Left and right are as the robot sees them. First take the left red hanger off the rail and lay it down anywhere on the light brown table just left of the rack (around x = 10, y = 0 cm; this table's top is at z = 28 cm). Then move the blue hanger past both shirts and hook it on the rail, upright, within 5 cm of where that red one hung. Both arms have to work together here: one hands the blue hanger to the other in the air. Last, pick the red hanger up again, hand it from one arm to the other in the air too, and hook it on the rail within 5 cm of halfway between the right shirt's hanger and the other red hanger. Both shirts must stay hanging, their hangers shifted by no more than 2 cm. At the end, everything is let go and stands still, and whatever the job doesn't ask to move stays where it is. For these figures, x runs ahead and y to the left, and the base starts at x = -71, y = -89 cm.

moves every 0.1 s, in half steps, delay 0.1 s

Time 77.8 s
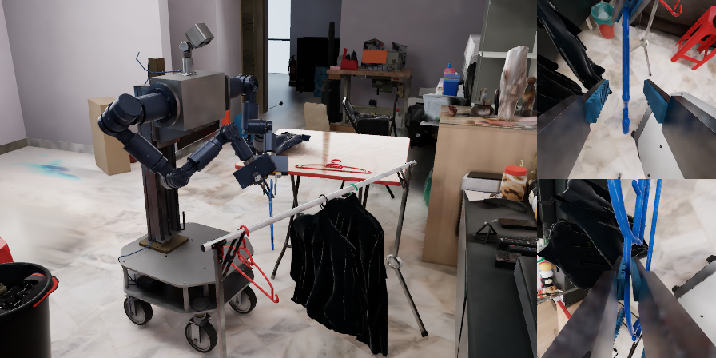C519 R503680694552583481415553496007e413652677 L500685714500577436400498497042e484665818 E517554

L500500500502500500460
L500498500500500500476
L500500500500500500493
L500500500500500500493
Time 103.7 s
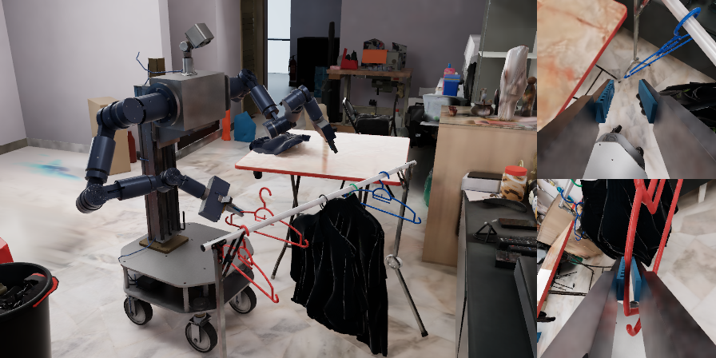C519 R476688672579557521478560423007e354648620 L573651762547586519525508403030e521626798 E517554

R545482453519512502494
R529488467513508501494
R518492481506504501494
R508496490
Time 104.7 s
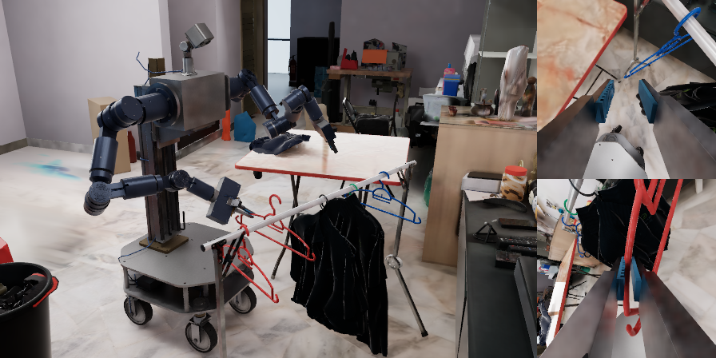C519 R486685662580555522471569433007e360645616 L573651762547586519525508403030e521626798 E517554

R531506472498500498494
R539510464495498497494
R536516467
R529522473
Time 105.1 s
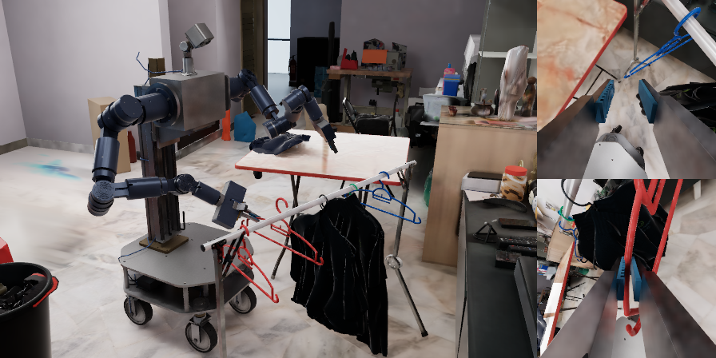C519 R492687656581555521472567431007e364644614 L573651762547586519525507403030e521626798 E517554

R521528483
R516530488
R507524494
R502518498
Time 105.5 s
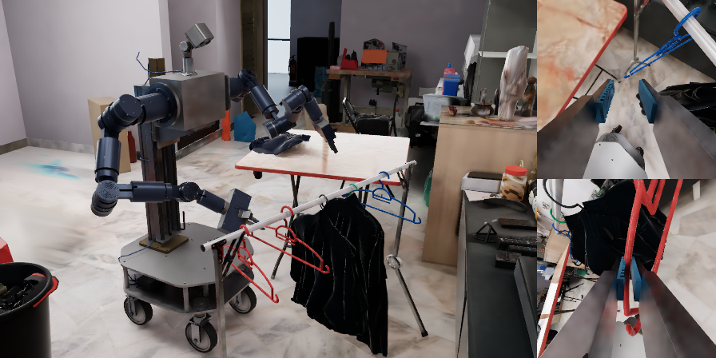C519 R496693652581555521473567431007e367644614 L573651762547586519525507403030e521626798 E517554

R500508502
hold
hold
hold
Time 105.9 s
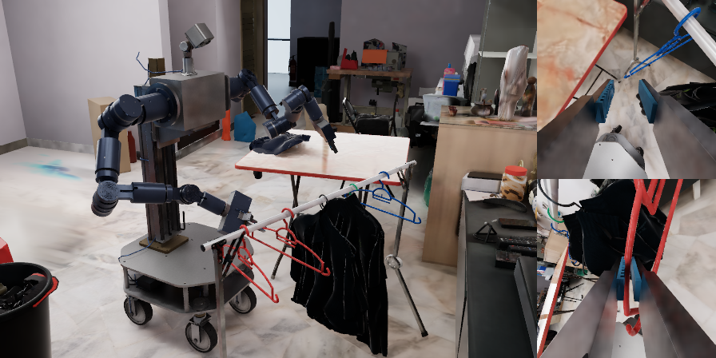C519 R496695652581555521472567432007e367644614 L573651762547586519525507403030e521626798 E517554

R500500500500500500528
R500500500500500500528
R500500500500500500516
hold
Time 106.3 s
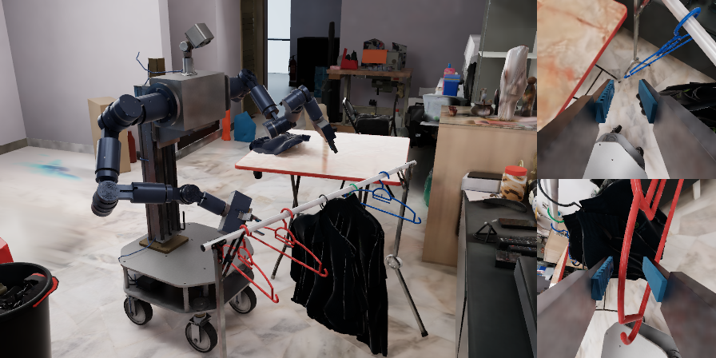C519 R496695652581555521473567431034e367644614 L573651762547586519525507403030e521626798 E517554

hold
hold
hold
hold
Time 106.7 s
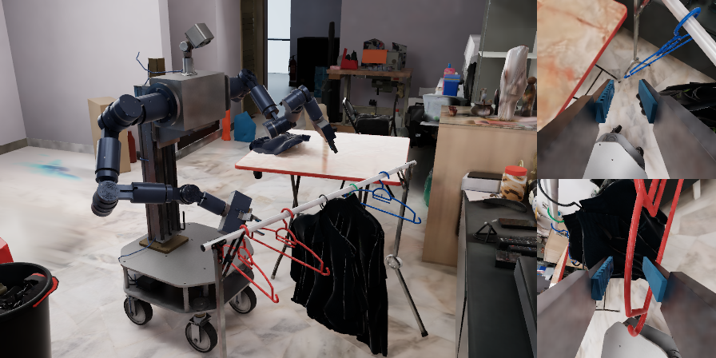C519 R496695652581555521473567432034e366644614 L573651762547586519525507403030e521626798 E517554

R491492498
R483486496
R465474490
R449460485
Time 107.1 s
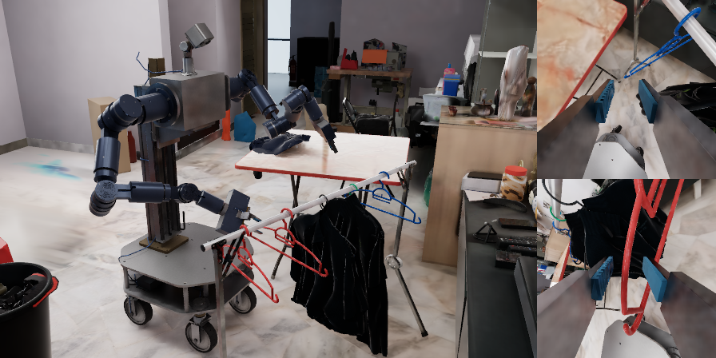C519 R492692652581555522473567431034e363642613 L573651762547586519525507404030e521626798 E517554

R449450483
R453442484
R464448488
R473458490
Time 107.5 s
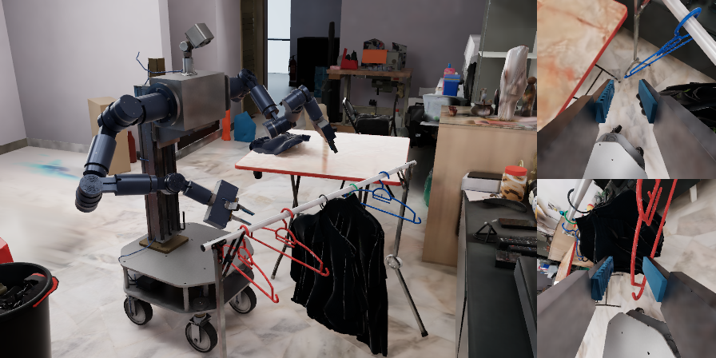C519 R483681649581555522473567431034e355635608 L573651762547586519525507403030e521626798 E517554

R482472494
R489484496
R495492497
hold
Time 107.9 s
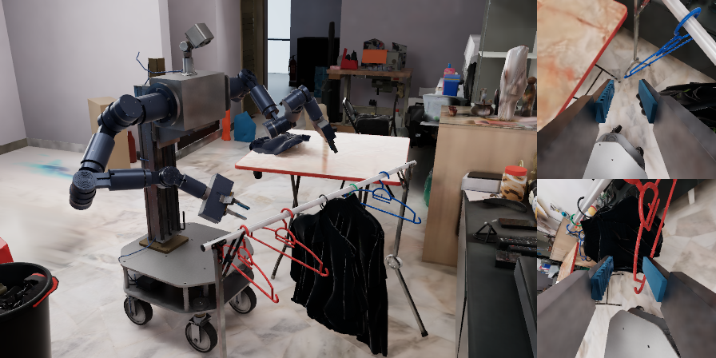C519 R480677648581555522473567431034e352632607 L573651762547586519525507403030e521626798 E517554

hold
hold
hold
hold
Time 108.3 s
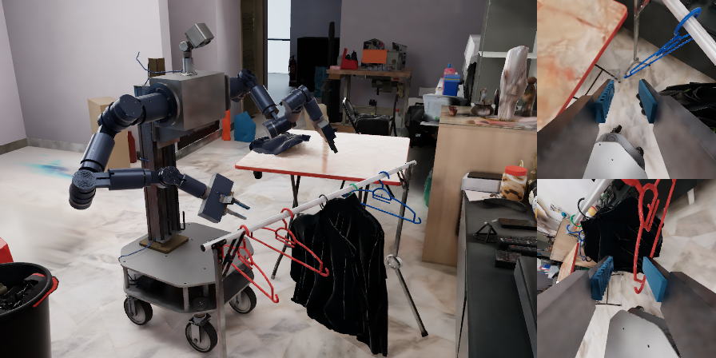C519 R480677648581555522473567431034e352632606 L573651762547586519525507403030e521626798 E517554

hold
hold
hold
hold
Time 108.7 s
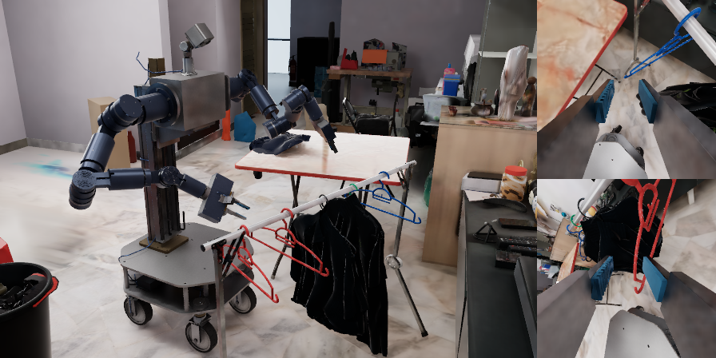C519 R480677648581555522473567431034e352632606 L573651762547586519525507403030e521626798 E517554

hold
hold
hold
hold
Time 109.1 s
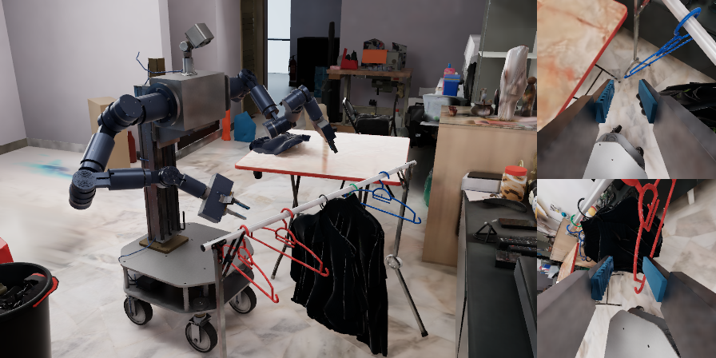C519 R480677648581555522473567431034e352632606 L573651762547586519525507403030e521626798 E517554

done
